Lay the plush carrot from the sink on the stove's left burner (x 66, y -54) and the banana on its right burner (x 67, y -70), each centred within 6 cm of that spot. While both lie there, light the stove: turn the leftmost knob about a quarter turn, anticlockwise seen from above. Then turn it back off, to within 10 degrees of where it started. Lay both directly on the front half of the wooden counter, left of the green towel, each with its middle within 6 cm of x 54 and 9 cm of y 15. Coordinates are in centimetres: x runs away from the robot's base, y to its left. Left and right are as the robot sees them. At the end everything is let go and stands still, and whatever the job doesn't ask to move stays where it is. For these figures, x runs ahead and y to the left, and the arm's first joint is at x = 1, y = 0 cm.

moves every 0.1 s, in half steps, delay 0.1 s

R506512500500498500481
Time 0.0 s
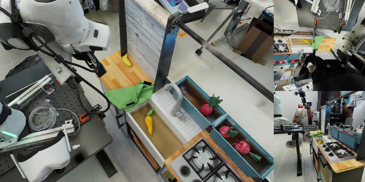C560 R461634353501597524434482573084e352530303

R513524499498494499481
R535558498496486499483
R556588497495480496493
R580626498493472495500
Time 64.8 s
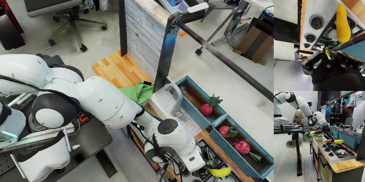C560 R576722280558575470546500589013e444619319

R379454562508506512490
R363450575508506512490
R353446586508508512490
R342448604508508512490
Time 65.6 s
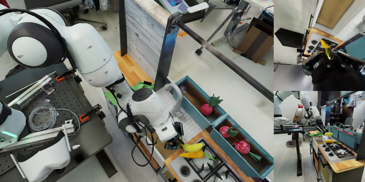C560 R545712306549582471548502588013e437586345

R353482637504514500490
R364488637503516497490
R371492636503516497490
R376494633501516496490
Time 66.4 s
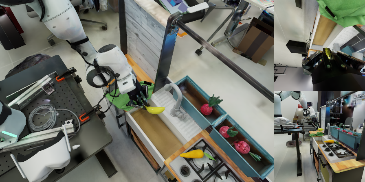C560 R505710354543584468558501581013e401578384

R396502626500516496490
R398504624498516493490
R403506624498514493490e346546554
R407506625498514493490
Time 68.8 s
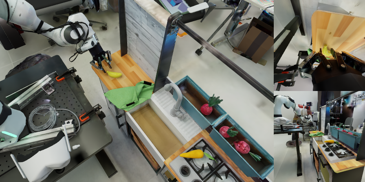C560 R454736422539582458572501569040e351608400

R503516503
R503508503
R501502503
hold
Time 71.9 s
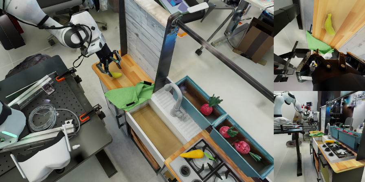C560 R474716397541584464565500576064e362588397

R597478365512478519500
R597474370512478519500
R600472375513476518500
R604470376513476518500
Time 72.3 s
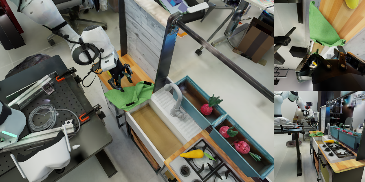C560 R488714376539587469559502581064e383580392

R605470377513474518500
R611470375512472515500
R616470377512470513500
R626472380511468510500
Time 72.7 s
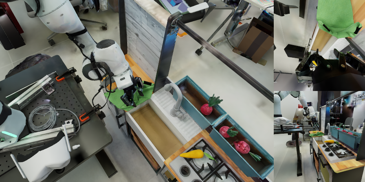C560 R505711352535591478549502587064e410571372

R634476381509466510500
R642482382506464507500
R646490383504460506500
R649502385502458505500
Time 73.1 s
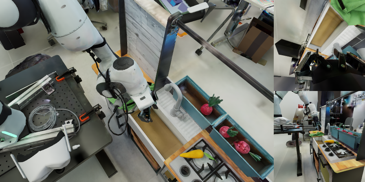C560 R523708333535593487535500594064e426567348

R652512388502454505500
R658522390500452504500
R662534392499450502500
R656540400498452499500
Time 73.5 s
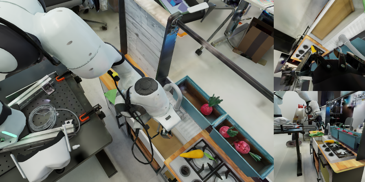C560 R543705317536593496514499599064e435573326

R649544408498454499500
R631546423498460499500
R619542433498466499500
R597538446498472499500
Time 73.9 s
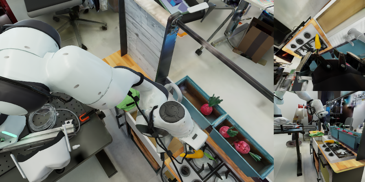C560 R558707306537593502497499600064e440583313

R579534455498478499500
R558530464498484499500
R543528471498486499500
R528524476497490501500
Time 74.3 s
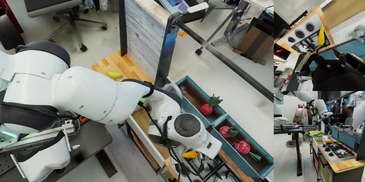C560 R568709301537593506488499599064e443594308

R518522481497492501500
R511520481497494503500
R508518484497494503500
R506518483497494503500
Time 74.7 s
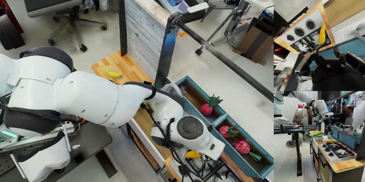C560 R570710301538592506486499599064e443598307

R504518482497494503500
R506516483
R507510486
R507502492
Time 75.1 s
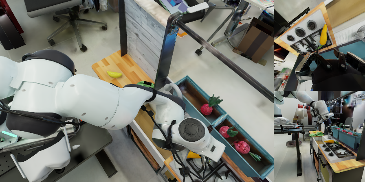C560 R570712299536593506484500599064e443600307

R504496500
R503494503
R500494506
R497498503
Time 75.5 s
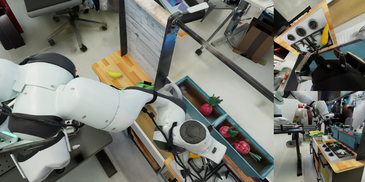C560 R571712299537593506484500599064e444602306

R496500500
R496500500
R496500500
R496500500
R496500500
R496500500
R492512499498504506500
R486522497498508510500
R482548496497514518500
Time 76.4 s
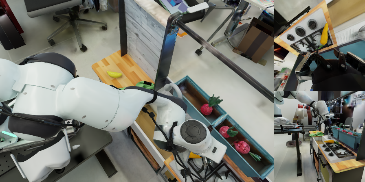C560 R571713299536593506484500599064e444602306

R484568492496520522500
R496578494496518516500
R510582497495514507500
R518572498496508500500
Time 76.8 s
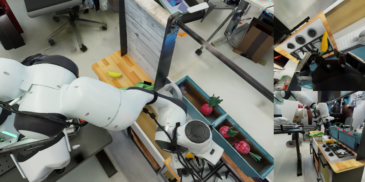C560 R565722298525597504490499599064e444608308

R520558497497506497500
R521540495499506497500
R519526494499506497500
R518514496499506497460
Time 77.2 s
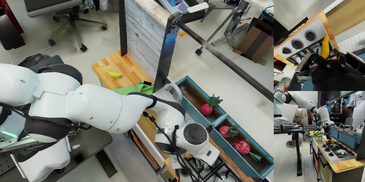C560 R566731298524597503490499599064e444617309

R518506496500506496460
R516502497499506497460
R513500499499506497460
R511500498499506497460
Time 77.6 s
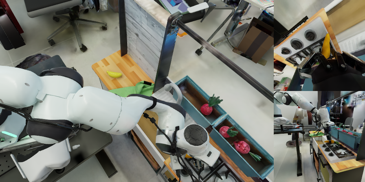C560 R567731298524597503490499600039e444620309

R509502499499506497465
R506504500499504497472
R506504500499502497472
R504502500501502498472
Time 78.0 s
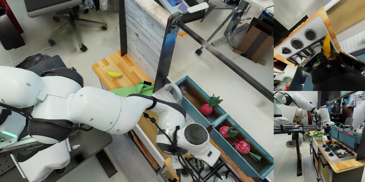C560 R567731298525597502492500600028e443621310

hold
hold
hold
hold
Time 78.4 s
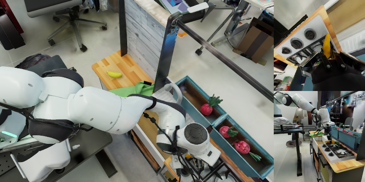C560 R568731298526597502493500600028e443622310

hold
hold
hold
hold
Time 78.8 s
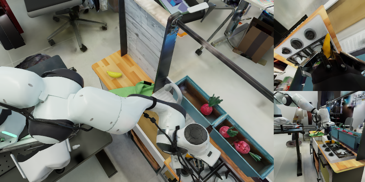C560 R568731298526597502493500600028e443621310

R500490500
R500482500
R498448499
R497416501
R479396509499502504490
R458388521500504506490
R427408537499510508490
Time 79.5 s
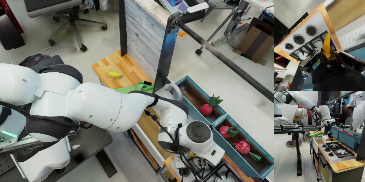C560 R570723298528596502494500600028e444615310

R400430550500514511490
R371452565500520513490
R353464574500524513490
R336466586500526513490
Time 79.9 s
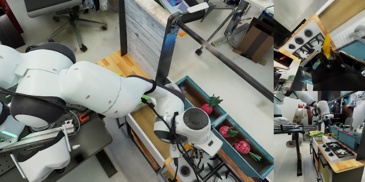C560 R562714306526597500502499600028e443594316

R324462595500526513490
R315460608500522511490
R311460618498518510490
R314464627499512508490
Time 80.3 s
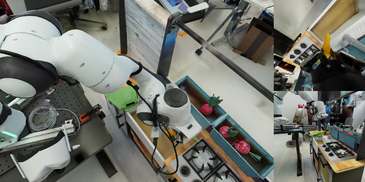C560 R546712319522598498512500599028e439580325

R318468633500506506490
R327474638500498504490
R335478639500494504490
R342482638499490502490
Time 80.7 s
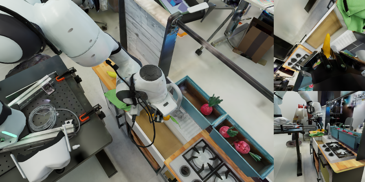C560 R523711343520598497513500599028e430567339

R349482638499490502490
R350484639499488502490
R355484638499488502490
R357486637499486502490
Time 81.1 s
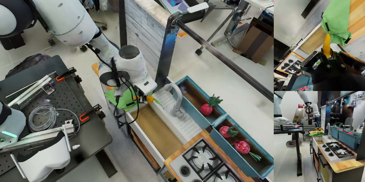C560 R507711363519598498508500600028e423563349

R360486636500486500490
R361488634500488500490
R361488632500488500490
R363490633499488502490
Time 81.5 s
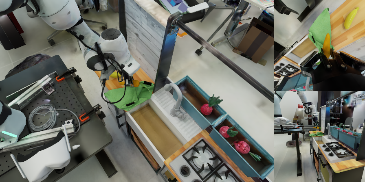C560 R490711386520598500501500600028e413560361

R366490632499486502490
R368490630499486502490
R369492628499488502490
R371506625499488502490
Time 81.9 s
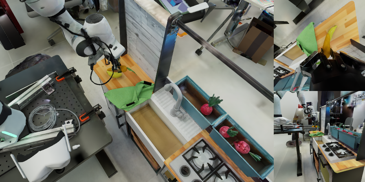C560 R471711412520598502493499600028e400560373

R373520624497488503490
R391560609497490503490
R411596595495492502490
R443624562495496502490
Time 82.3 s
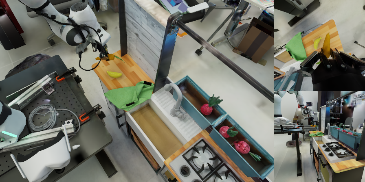C560 R453715431520598504487499599028e391564381

R465638538
R482624521
R491604514
R491576512
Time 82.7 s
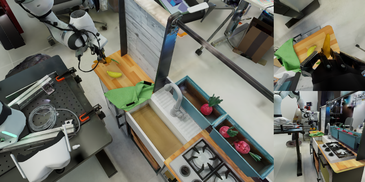C560 R450730435519598501486501599028e390575389

R491552512
R490530511503500503532
R488514508503500503532
R487506506503500503532
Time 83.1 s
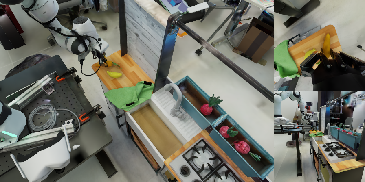C560 R450738435520598501485502599031e391583392

R483504505503500503524
R482504502503500503516
R483504500503500503507
R485504499
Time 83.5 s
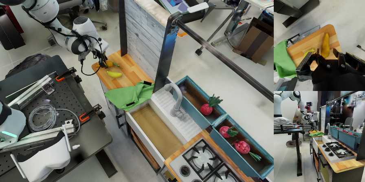C560 R450738437520598502485501599059e391584392

R489502496
R494500493
R496500494
R498498495
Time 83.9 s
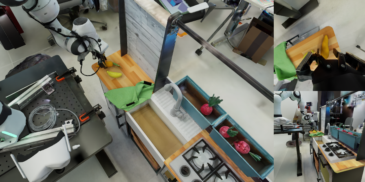C560 R449739436519598503486500599059e392584391

R497496497
R498496499
R498496499
R500496500
R500496500
R500496500
R500496500
R500496500
R500496500
hold
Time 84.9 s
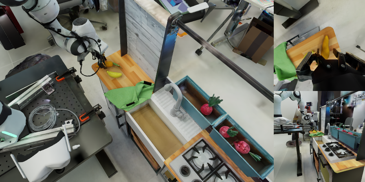C560 R449739436519598503486500599059e392583391

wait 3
R499488497
R501478498
R501444498
R501416498
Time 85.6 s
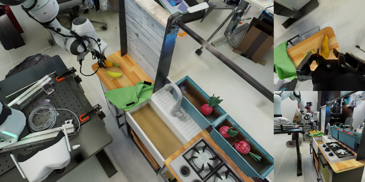C560 R449737436519598503485500599059e392581391

R500390496
R494374493
R490382492
R487396489
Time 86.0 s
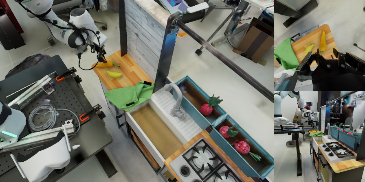C560 R450724438520598504486499599059e390572387

R488426487
R490452488
R493476489
R496492492
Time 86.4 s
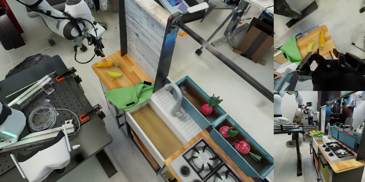C560 R449712437519598504486498599059e386562382

R498498495
R500500496
R501500498
hold
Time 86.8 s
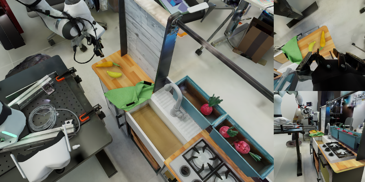C560 R448711436519598504486499599059e386561382

hold
hold
hold
R503500503
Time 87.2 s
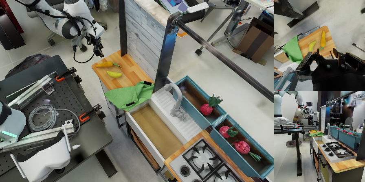C560 R448711436519598503485500599059e385561382

R503502503
R503502503
R502502505
R502502505
R503502503
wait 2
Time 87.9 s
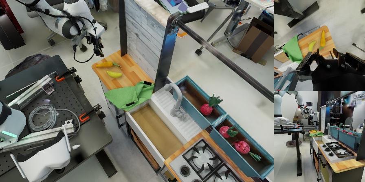C560 R448711436519598503485500599059e385561382

hold
hold
hold
hold
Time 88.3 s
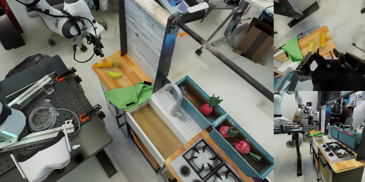C560 R448711436519598503485500599059e385561382

hold
hold
hold
hold
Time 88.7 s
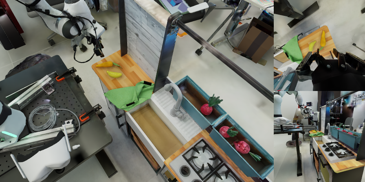C560 R448711436519598502485500599059e385562382

done
